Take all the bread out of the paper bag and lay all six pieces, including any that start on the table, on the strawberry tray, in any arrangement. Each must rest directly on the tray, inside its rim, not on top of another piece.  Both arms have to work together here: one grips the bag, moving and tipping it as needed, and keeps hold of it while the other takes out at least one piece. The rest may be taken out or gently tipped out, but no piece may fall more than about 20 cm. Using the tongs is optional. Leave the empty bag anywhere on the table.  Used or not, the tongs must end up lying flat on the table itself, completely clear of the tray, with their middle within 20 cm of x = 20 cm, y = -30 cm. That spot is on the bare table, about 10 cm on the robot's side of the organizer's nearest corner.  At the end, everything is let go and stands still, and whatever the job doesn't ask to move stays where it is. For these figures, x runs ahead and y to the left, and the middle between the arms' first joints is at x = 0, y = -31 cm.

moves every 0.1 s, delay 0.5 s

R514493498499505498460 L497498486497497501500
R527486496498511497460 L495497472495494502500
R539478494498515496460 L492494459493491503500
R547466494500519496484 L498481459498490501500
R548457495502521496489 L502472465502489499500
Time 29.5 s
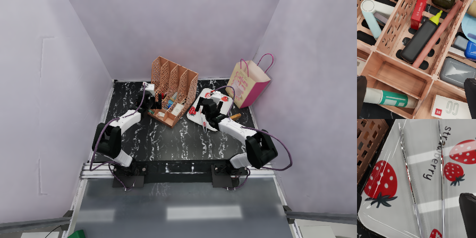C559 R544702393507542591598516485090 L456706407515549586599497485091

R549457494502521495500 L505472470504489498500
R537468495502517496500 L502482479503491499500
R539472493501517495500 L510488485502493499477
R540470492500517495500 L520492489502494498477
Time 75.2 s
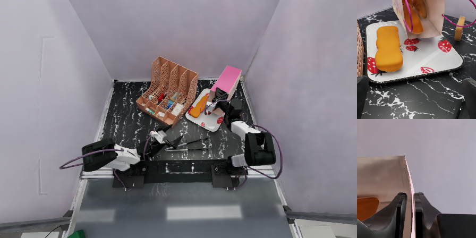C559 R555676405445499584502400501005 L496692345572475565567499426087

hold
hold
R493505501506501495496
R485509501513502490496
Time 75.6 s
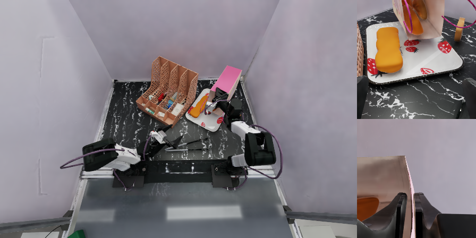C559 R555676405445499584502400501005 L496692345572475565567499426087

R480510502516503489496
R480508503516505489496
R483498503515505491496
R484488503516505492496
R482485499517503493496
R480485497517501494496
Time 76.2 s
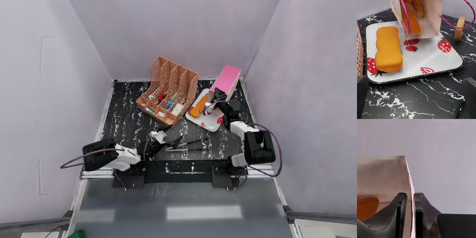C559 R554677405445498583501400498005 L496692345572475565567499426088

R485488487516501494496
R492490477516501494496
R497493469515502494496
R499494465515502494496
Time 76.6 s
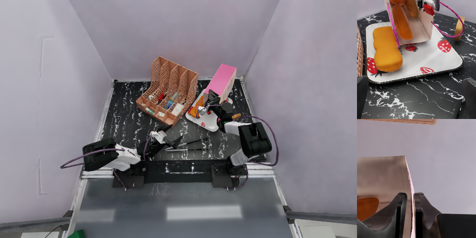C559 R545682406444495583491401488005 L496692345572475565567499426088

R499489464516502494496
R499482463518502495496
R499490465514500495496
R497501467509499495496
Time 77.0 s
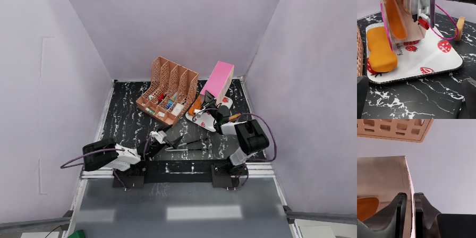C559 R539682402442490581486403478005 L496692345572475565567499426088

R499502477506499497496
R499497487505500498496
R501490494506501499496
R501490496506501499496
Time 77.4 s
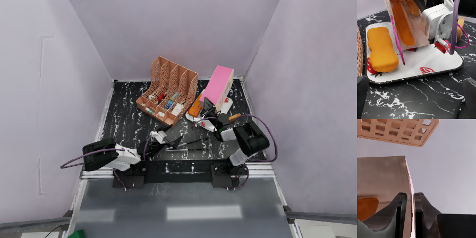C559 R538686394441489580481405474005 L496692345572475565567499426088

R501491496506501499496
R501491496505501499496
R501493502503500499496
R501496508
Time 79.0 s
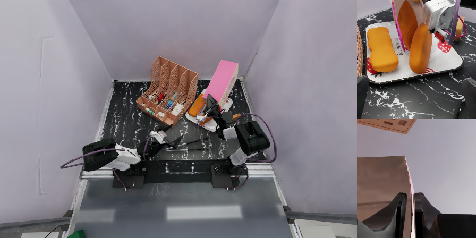C559 R543681396441484579477409465005 L496692345572475565567499426088

R514515531485497505496
R513514531485497505496
R515512529487499505496
R512512524488499505496
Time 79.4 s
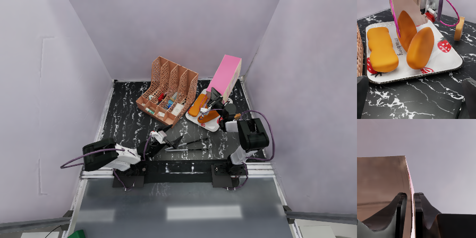C559 R550677408443486581479407469005 L496692345572475565567499426088

R510513521489499504496
R510512519490499504496
R510512517491499504496
R510512517491499504496
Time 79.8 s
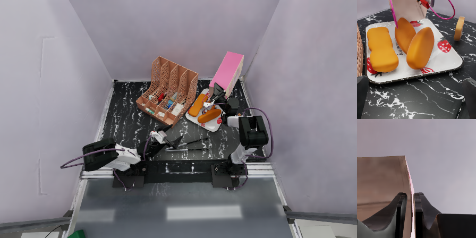C559 R555676415443488581481406472005 L496692345572475565567499426088

R509512516491499504496
R509511516491500504496
R508511515491500504496
R507513514491499504496
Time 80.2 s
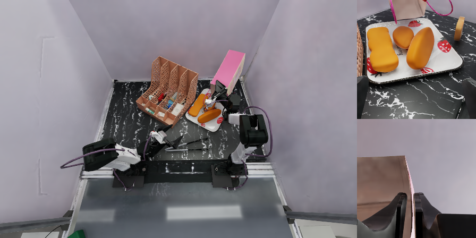C559 R557674418443488581482405474005 L496692345572475565567499426088

R506515512491499503496
R505516511491499503496
R504515510491499503496
R504514510491499503496
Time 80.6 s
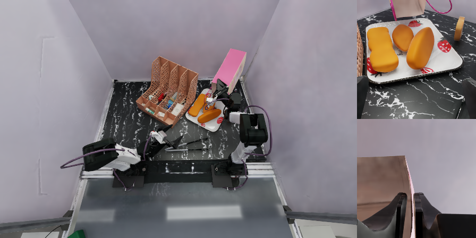C559 R559673420443488581483405474005 L496692345572475565567499426088

R504514510492499503496
R504513509492500503496
R502512506494500502496
R500507502496500502496
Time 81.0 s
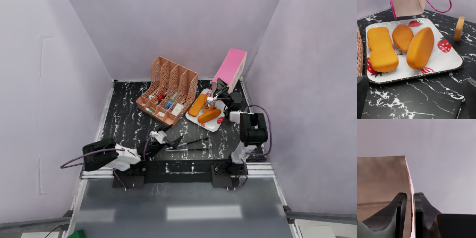C559 R559673421443488581483405474005 L496692345572475565567499426088

hold
R500498500
R500497500
R500497500
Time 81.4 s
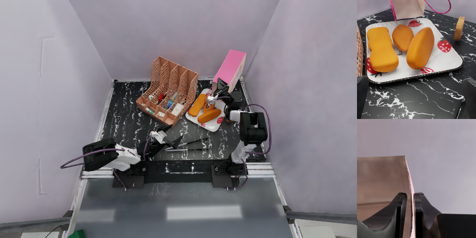C559 R560675423443490582484404477005 L496692345572475565567499426088

R500497500
R500498500
R500498500
R500498500
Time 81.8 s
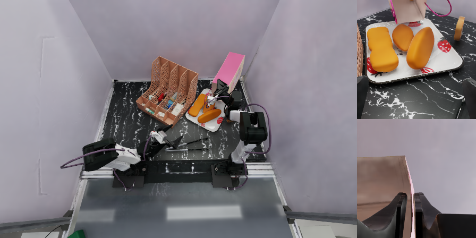C559 R560677423443493582486403482005 L496692345572475565567499426088

R500498500
R500498499
R500503505507503494496
R501509511512507490496
R501514515517510485496
R502515516520513483496
R496500504525511482496
R492484493529509483496
R493476488525506487496
R494481488519504491496
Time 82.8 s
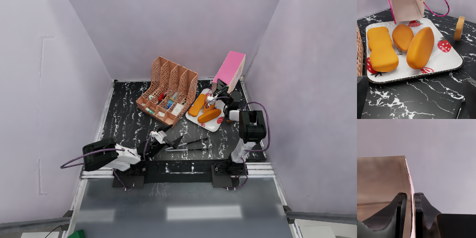C559 R561680426445491583482404478005 L496692345572475565567499426088

R495493490511503494496
R496505492505502495496
R495512493501502496496
R495515493499501497496
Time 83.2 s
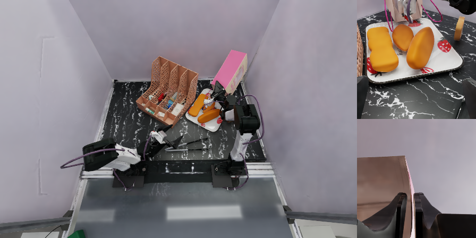C559 R560686429450486585467412466005 L496692345572475565567499426088

R494517493498501497496
R494520493497501497496
R495520494497501498496
R496519495496501498496
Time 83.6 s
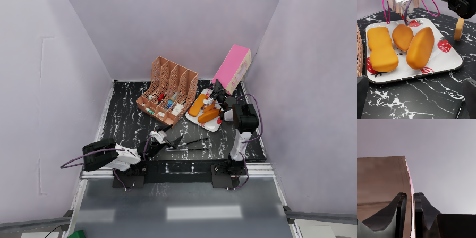C559 R560681427450477584462419455005 L496692345572476565567499426088

R498518496496501499496
R498516495496501499496
R498515495496501499496
R498515495496501499496
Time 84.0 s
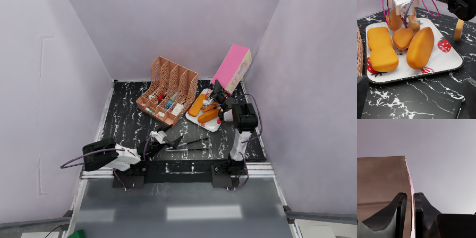C559 R559682426450476583460421453005 L496692345572476565567499426088

R498513496496501499496
R499507498
R500503500
hold
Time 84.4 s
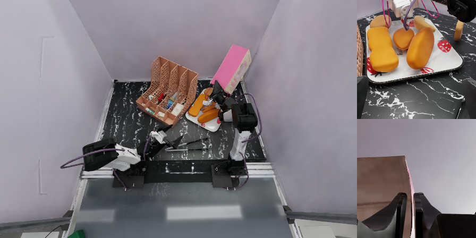C559 R558683426450476583460422453005 L496692345572476565567499426088

hold
hold
hold
hold
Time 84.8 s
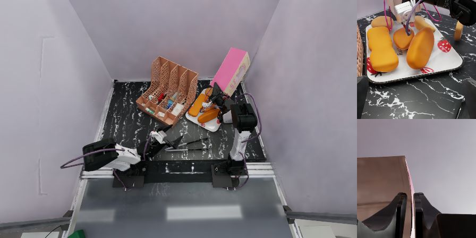C559 R558686425450479584459421455005 L496692345572476565567499426088

R502489505493500504496
R505478510487500508496
R508466514482500512496
R510451515482500515496
R517441518484503520496
R523443519483505523496
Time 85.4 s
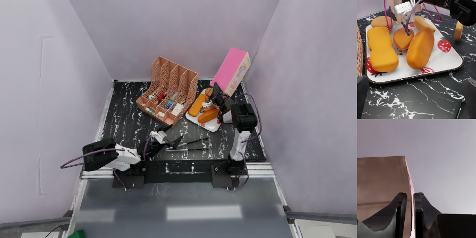C559 R558686425451480584458420456005 L496692345572476565567499426088

R528455521486509526496
R531462522491512528496
R528473522495514529496
R526480522497515530496
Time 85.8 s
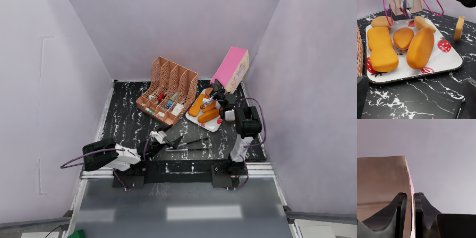C559 R558678428452488587465412468005 L496692345572476565567499426088

R524484523499515530496
R520489524499515530496
R517488522500515530496
R516485520501515530496
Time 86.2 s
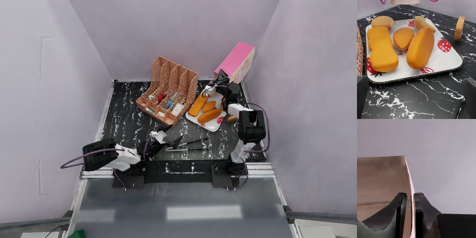C559 R564665433461487591482404479005 L496692345572476565567499426088

R516482517503515530496
R516483515503516530496
R516485512502515530496
R515487510502515530496
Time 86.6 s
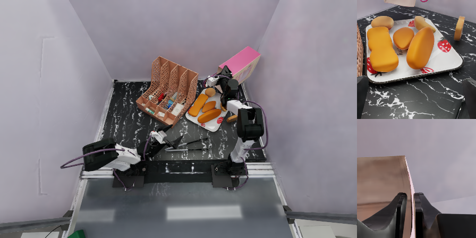C559 R570663440479483596502402483005 L496692345572476565567499426088

R515487507502515530496
R516488505502515530496
R517490502502514530496
R518491500502514530496
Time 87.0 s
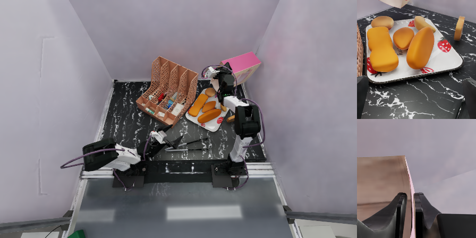C559 R573660444499479598523405480005 L496692345572476565567499426088

R520492498502514529496
R521493497502514529496
R522495496502514529496
R524497495501514530496
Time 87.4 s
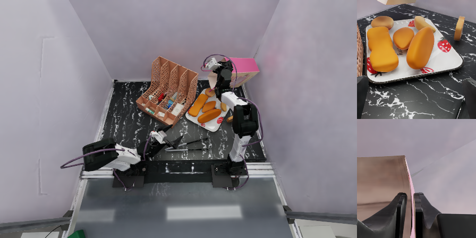C559 R576656446519480596542413474005 L496692345572476565567499426088

R528499494502514530496
R531501494502514530496
R536506494502514529496
R540509493501515529496
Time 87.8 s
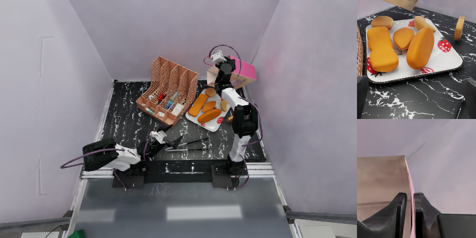C559 R582653445537485592557425465005 L496692345572476565567499426088

R541513494501515529496
R541517494501515530496
R541522495501515530496
R543525494501515530496
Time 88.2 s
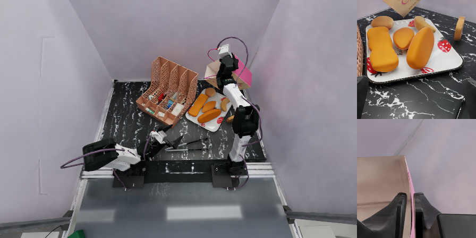C559 R587651443551495586569442456005 L496692345572476565567499426088

R544529494501515529496
R544531494501515528496
R531525495501510523496
R528526496501509522496
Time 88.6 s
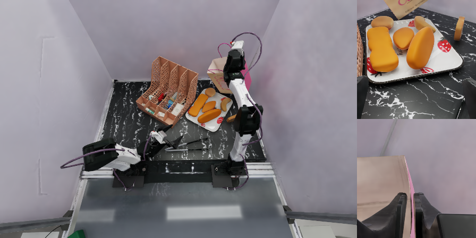C559 R599653441562508578574460445005 L496692345572476565567499426088

R528527495501509522496
R527523496502508520496
R534519500504509518496
R537513502506509515496
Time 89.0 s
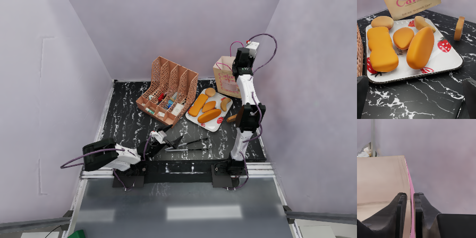C559 R613659440570524567571477434005 L496692345572476565567499426088

R535506506507508512496
R528503505507506509496
R520505504507505508496
R514508503506504506496
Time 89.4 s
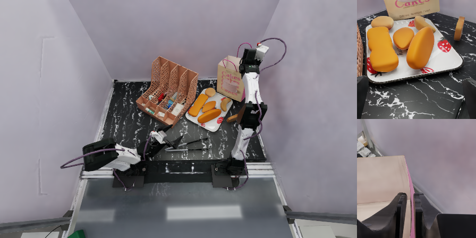C559 R620665439571534561568487428005 L496692345572476565567499426088

R510505503506503505496
R508508502504502505496
R507511501503501504496
R506513501502501504496
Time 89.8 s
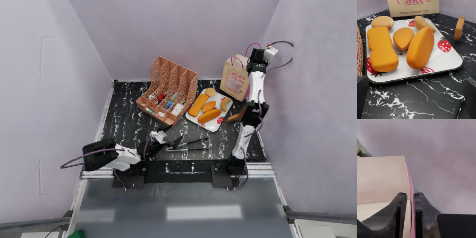C559 R632669440573540556562497421005 L496692345572476565567499426088

R505512500502501503496
R504503499504501503496
R503505497502501502496
R502503495
